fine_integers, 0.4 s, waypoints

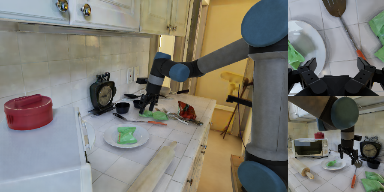R 465 -351 95, 21 1 -98, -55 -83 -13, 85. Camera 496 523 461, -2 -95 -31, -100 0 6
46508,-35126,9506,-29141,8982,-3051,8460

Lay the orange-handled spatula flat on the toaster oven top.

39973,-40232,9439,-31090,1764,-5397,8467
